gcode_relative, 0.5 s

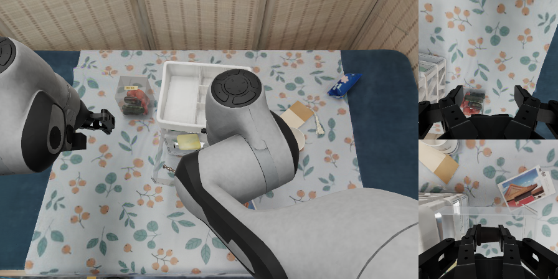R 456 -54 176, 2 0 -100, -100 9 -2, 28. L 515 258 230, 14 0 -99, -7 100 -1, 72. Camera 223 -18 858, 39 1 -92, -1 -100 -1

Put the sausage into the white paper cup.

T1 G91 G1 X-0.6 Y0.3 Z-10.5 A0.1 B0.3 C0.0 S0.0
T2 G91 G1 X0.0 Y0.0 Z0.0 A0.0 B0.0 C0.0 S71.9
